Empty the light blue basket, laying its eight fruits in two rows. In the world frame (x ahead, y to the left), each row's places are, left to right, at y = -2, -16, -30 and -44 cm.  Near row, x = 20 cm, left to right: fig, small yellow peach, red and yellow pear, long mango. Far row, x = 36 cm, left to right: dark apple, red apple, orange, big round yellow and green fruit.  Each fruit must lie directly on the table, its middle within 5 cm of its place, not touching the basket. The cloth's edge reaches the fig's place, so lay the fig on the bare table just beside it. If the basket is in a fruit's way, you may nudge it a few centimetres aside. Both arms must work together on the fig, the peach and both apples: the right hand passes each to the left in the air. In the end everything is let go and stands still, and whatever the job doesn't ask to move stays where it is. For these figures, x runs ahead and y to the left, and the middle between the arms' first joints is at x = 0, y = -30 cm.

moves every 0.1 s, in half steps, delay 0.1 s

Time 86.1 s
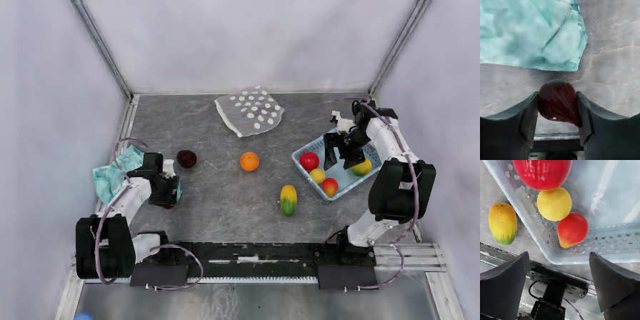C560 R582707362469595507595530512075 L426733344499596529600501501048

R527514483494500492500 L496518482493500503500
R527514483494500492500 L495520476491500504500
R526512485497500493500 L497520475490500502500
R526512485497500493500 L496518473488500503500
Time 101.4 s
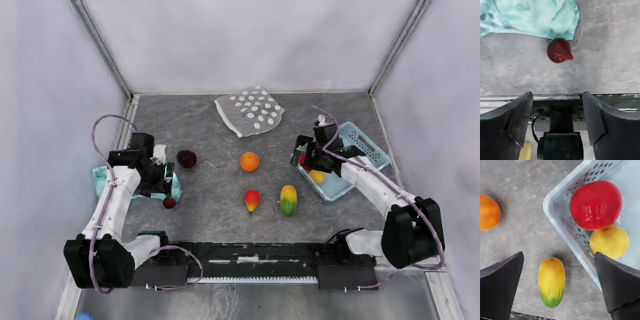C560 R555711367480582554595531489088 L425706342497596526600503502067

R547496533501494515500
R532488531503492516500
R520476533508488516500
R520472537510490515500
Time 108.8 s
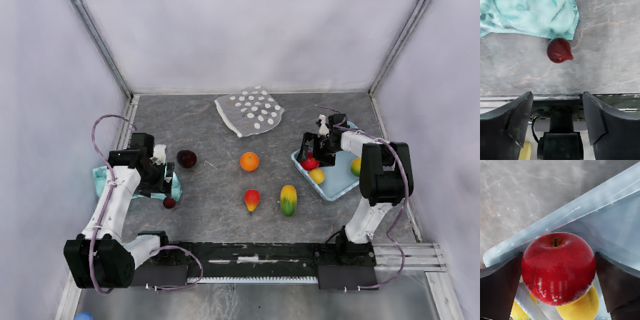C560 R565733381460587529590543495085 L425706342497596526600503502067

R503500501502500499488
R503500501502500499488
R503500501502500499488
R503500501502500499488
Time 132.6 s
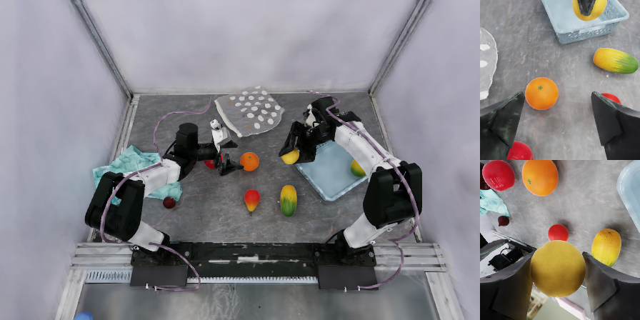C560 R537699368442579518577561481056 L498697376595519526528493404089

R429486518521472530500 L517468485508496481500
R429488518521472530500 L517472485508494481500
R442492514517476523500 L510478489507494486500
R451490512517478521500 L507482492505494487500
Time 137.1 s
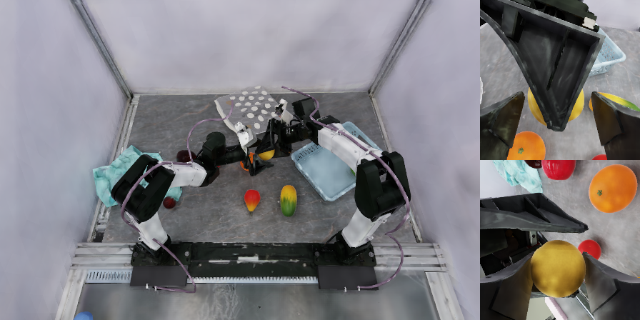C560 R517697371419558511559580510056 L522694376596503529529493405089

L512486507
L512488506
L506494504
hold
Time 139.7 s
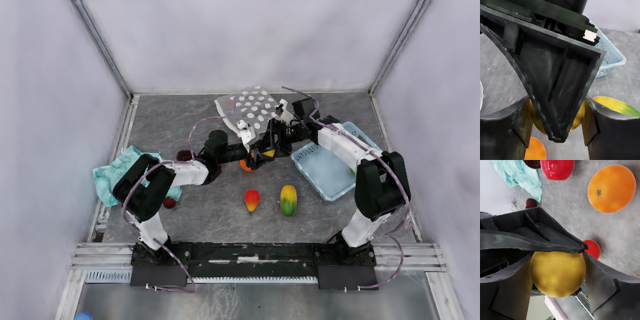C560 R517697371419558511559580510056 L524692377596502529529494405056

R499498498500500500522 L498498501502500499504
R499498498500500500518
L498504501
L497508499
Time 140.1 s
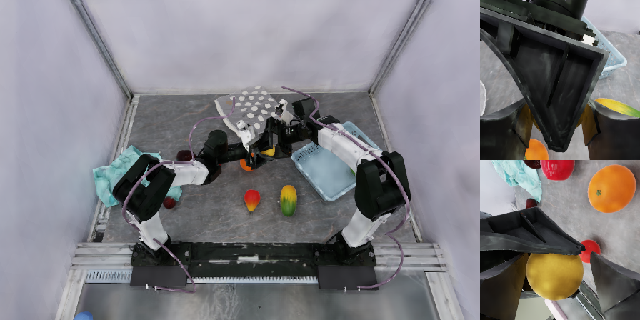C560 R517697371419558511559580510077 L524691378596500529529496404056

L497508499
L499508498
R520482506 L499508498
R543464511 L499508498
R568452517502500495500 L474508492495500504500
R585442522508496489500 L451506486494498507500
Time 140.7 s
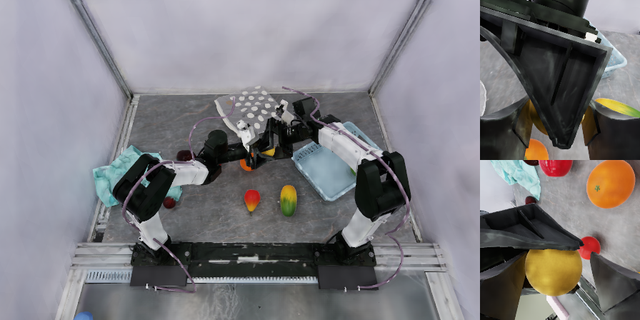C560 R519696371420560510560579508077 L524691378596500529529496404056

R587448516510494484500 L435506480493500508500
R588474503508490481512 L423496468495500513500
R588500494505490478512 L420488458499502516500
R594520493503490474509 L417500446495504522500
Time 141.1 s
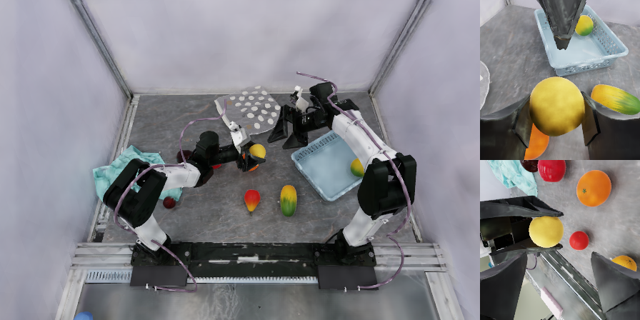C560 R531687375423563514564576513084 L515693376595506532532493406056

R580522495502492477500 L433508452494506520500
R579520498507492477500 L434524449490506525500
R581520499509492476500 L431536442487506528500
R591524501510492475500 L421544431484504532500
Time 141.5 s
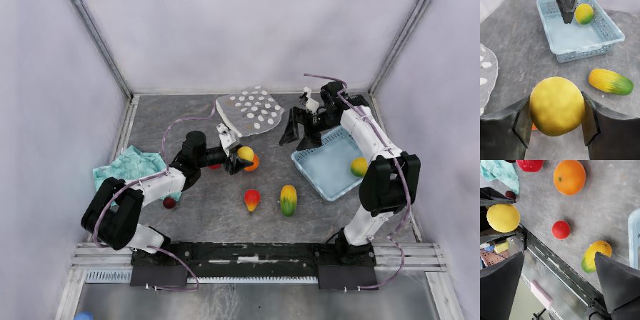C560 R541690374429570511571569514088 L504691372593514533534496406056

R579518503509494478500 L433534439488506526500
R579520503511494477500 L432536437488506526500
R580522502510492475500 L432546435484506527500
R590524504511492473500 L419552428483504530500
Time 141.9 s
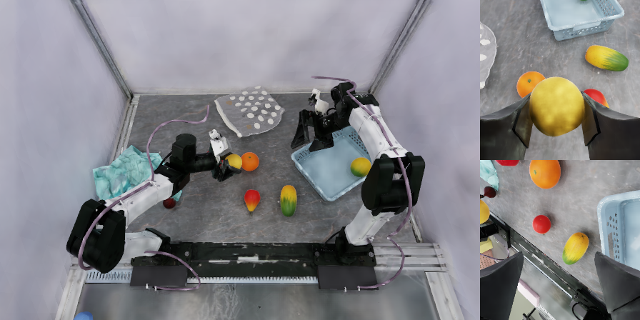C560 R552693373436576513577562518088 L494694366591525534535498406056

R580522502509494478500 L434542436484506523500
R582522501509494476500 L439554436484506523500
R584524500509492476500 L443570436483508526500
R594528498508492474500 L439584432481506529500
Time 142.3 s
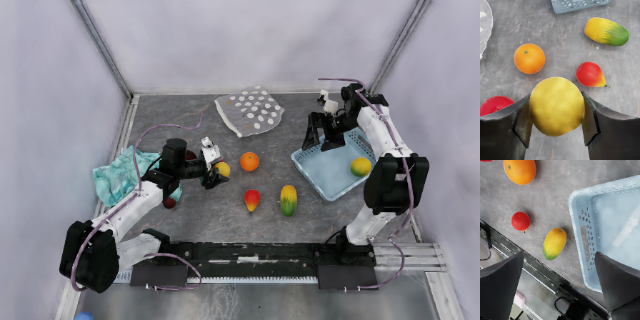C560 R561695374442580515581554521088 L486697361587535535537500407056

R581524497505494478500 L451566443484506523500
R584528496504494476500 L461570454488504521500
R588532494505492473500 L469580464489504523500
R596536492504492471500 L471590467488502526500
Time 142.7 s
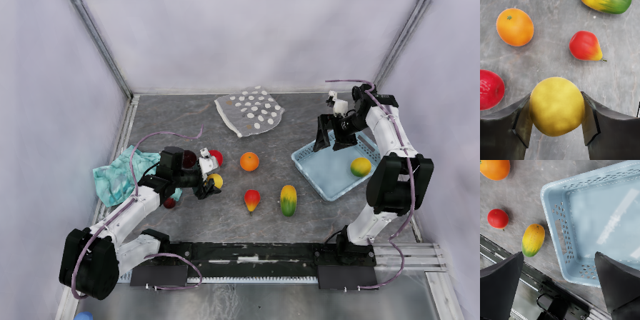C560 R572697375450585518586545525088 L479707354583547531536498407056

R607540492503494470500 L477590475489502523500
R609542493505492469500 L483584482491500522500
R606540494506492471500 L491574486493502519500
R607542498508492470500 L499560494499502512500
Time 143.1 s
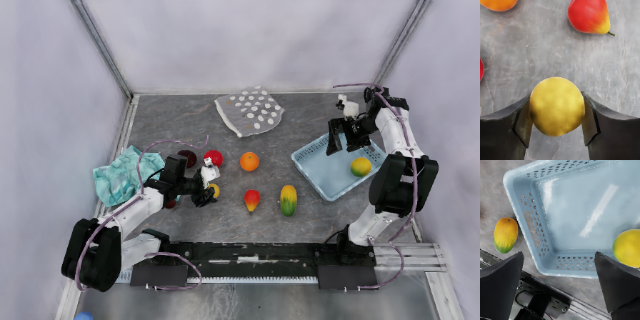C560 R586701374462590520591533527088 L474722351576559528538496407056

R607540502510492469500 L503546501503502505500
R604538504510490469500 L504538503
R581530504508492474500 L507524501506504499500
R572526503505492478500 L507514501505504497500
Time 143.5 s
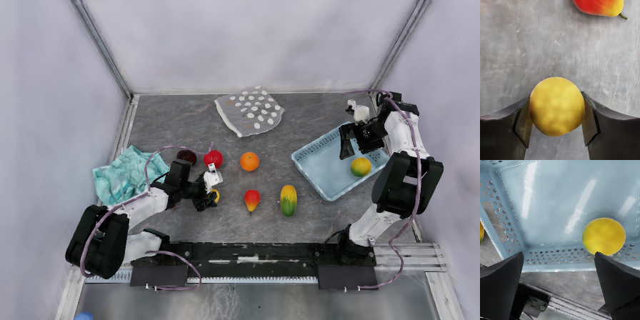C560 R599706374472593523593521530088 L473730350572563527538496408056

R563524503504494480500 L509508500505504497500
R561522502505494482500 L508508498
R557522499504496485500 L506508495
R549520501502496486500 L505508491
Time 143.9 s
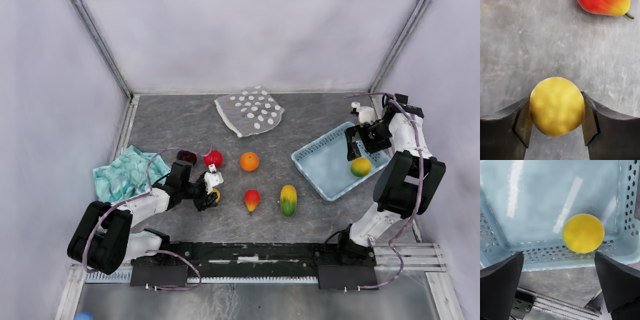C560 R606708374478594525594513533088 L474731351573562529538498408056

R543516502503496488500 L505508491
R540516501501498488500 L504508489
R539516499502498490500 L504508489
R539516497502498490500 L504508489
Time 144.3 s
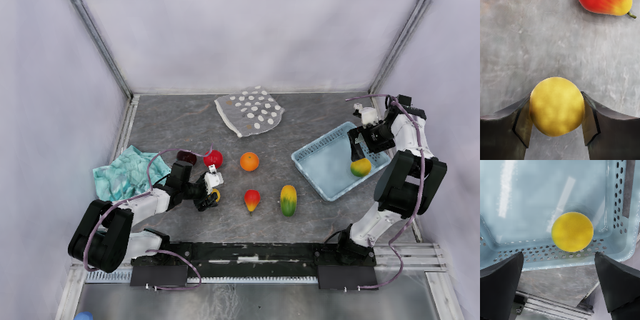C560 R610709374482595526594509534088 L474732351573562529538498408056

R536518496500498491500 L505508491
R530516497500498491500 L504506489497504499524
R524512500499500494500 L504506489497504499524
R521512497 L504504489499504498520
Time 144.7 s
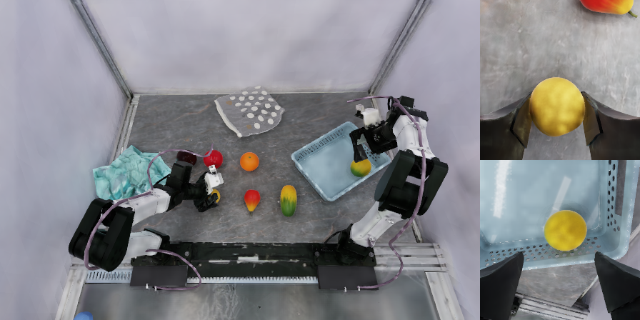C560 R613710374484595527594506535088 L474732351573562529538498408068

R519510498 L504504489
R519510498 L504504489
R519510498 L506500493
R516508497 L505498496
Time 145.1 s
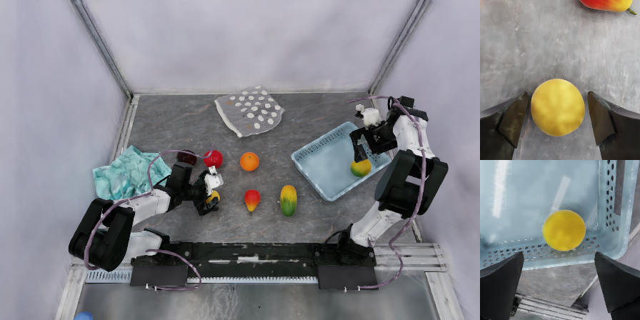C560 R613710374484595526594506535088 L474733351573562529538498407079

R510506498 L505498497
R504504498 L504498498
L504498498
hold
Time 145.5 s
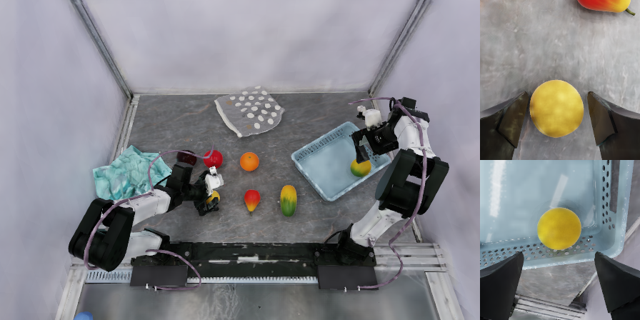C560 R615711374486595526594505534088 L474733350573562528537498407079

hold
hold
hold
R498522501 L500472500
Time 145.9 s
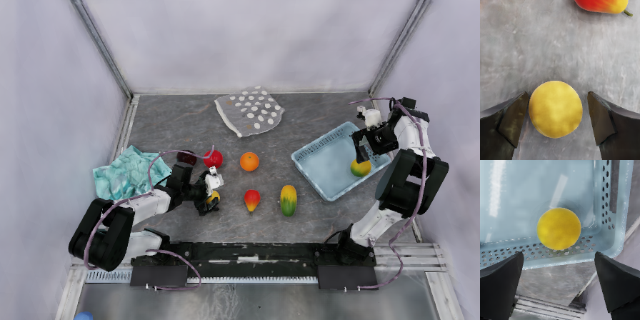C560 R615711374486595526594504535088 L475733350574562528537498407079

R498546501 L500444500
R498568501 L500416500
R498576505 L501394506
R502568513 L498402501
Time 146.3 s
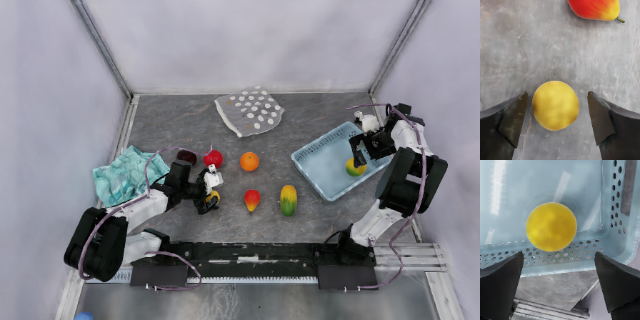C560 R615719372485596524594507534088 L475726351574560529537500407079

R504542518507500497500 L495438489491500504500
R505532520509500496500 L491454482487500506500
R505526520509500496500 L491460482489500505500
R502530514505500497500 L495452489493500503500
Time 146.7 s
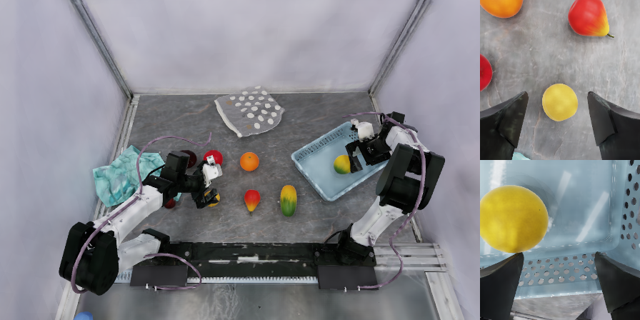C560 R615727373485596524594506534088 L475716351574561528536499407079

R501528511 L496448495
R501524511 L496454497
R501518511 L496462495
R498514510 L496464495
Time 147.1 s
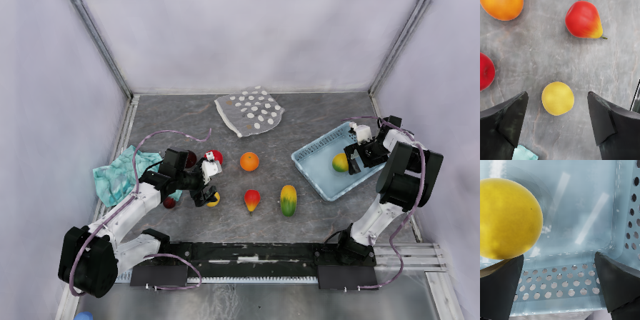C560 R615732373485596525594506534088 L475711351574562527536498407079

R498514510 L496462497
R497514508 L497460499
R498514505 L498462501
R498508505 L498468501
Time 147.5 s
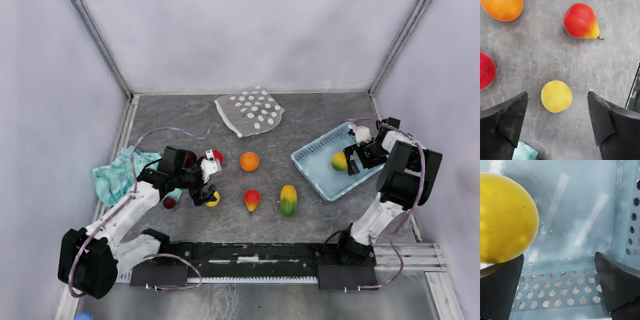C560 R615734373486596525594505534088 L475708350574562526536497407079

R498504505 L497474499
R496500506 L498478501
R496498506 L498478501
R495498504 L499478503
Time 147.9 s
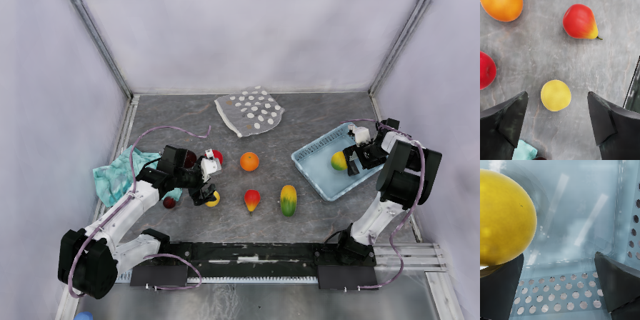C560 R615735374486596526594505534088 L475708350574563526536496407079

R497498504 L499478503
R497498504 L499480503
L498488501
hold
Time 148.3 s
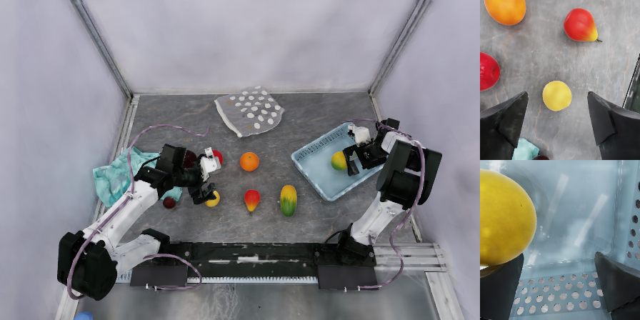C560 R615735374486596526594505535088 L475705350574562527536498407079

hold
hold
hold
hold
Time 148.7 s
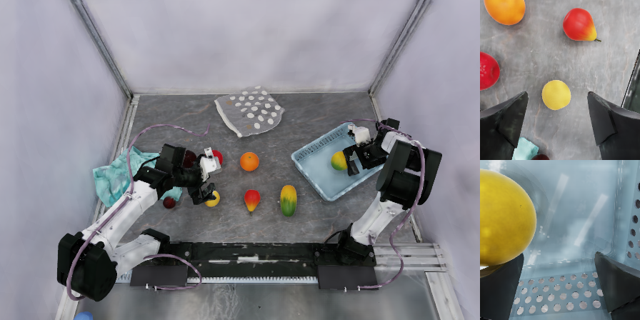C560 R615735374486596526594505534088 L475705350574562527536497407079

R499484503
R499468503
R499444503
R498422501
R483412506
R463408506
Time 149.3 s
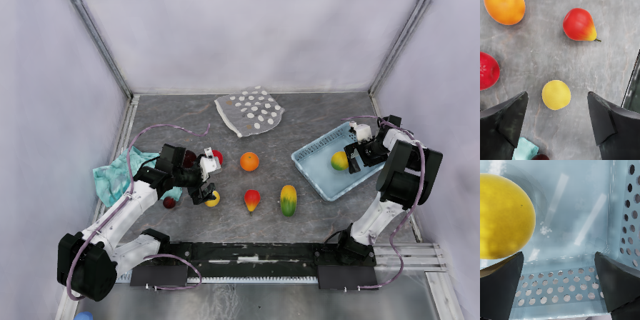C560 R616731375486596525594505534088 L475705350574562527536497407079

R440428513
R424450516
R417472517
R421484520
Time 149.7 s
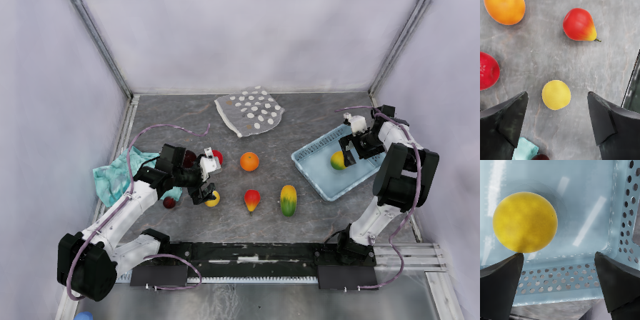C560 R607724378486596525593504537088 L475705350574562527536497407079

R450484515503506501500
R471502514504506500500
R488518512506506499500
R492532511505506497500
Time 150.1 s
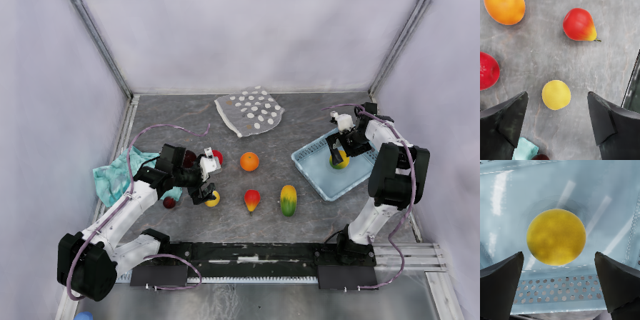C560 R598724380485596524593505537088 L475705350574562527536497407079

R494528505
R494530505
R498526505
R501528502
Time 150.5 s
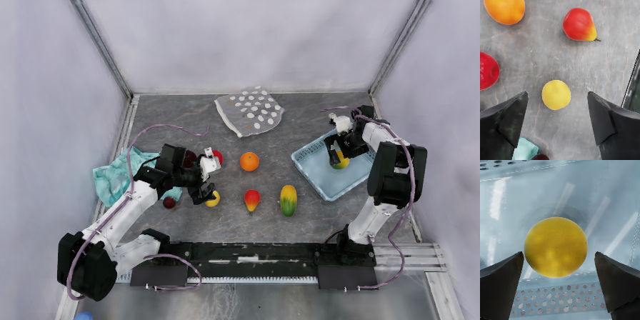C560 R597728381486596526594504535088 L475705350574562527536497407079

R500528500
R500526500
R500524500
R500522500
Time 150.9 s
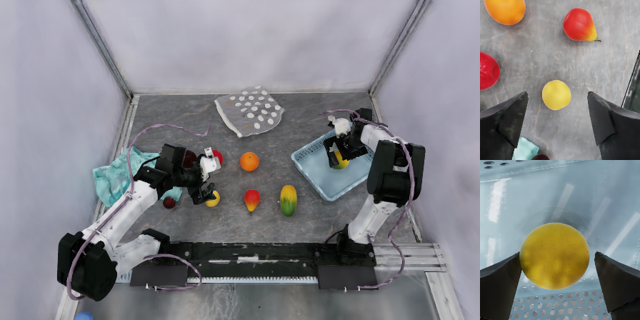C560 R598732381486596526594504535088 L475705350574562527536497407079

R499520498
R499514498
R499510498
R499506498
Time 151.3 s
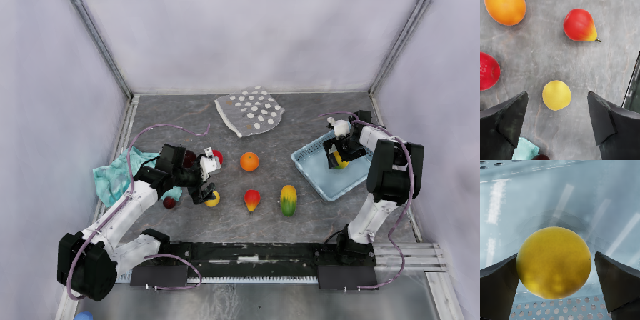C560 R598734381486595526594504535088 L475705350574562527536498407079

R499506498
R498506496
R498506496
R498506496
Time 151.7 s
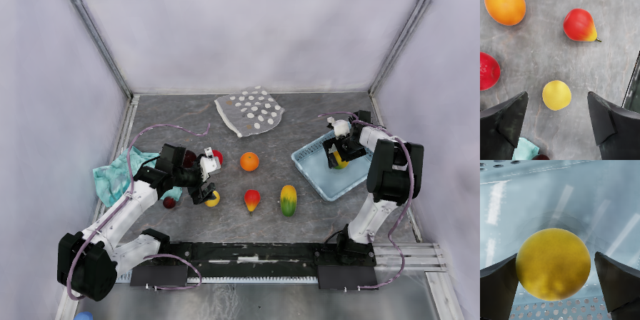C560 R598734382487595527594503535088 L475705350574562527536498407079

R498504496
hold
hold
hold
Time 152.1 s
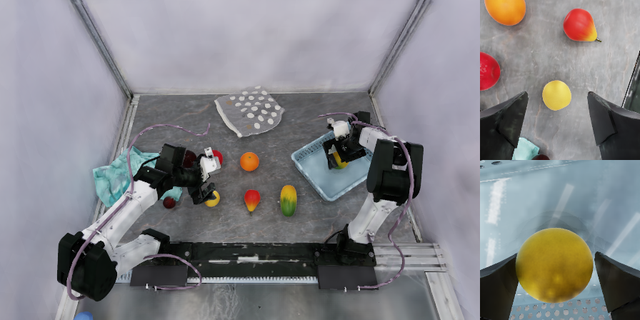C560 R598735381487596526594504534088 L475705350574562527536498407079

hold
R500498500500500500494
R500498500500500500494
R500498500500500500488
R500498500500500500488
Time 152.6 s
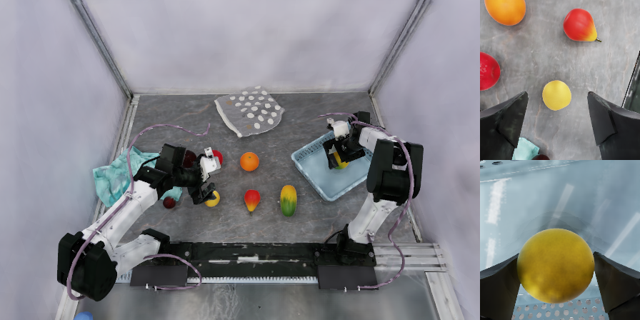C560 R597735381487596526594504534083 L475705350574562527536498407079

R500498500500500500488
R500498500500500500488
R500498500500500500488
R500498500500500500488
